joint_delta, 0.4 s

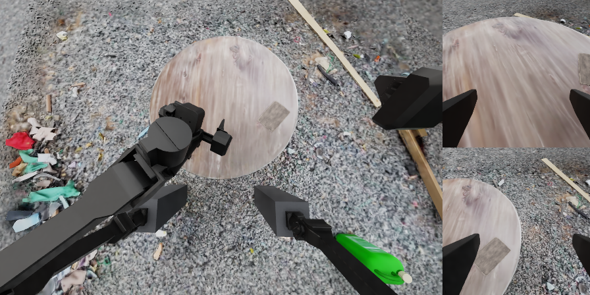R joints 0 81 109 -68 0 -1, 349 -330 298, 77 0 -63, 1 -100 1, 86. L joints -49 95 78 -17 -19 -13, 363 1 140, 76 -38 -53, -44 -90 0, 86. Camera 225 -53 481, 14 5 -99, 0 -100 -5

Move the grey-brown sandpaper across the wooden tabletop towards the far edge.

L439652568616504520500
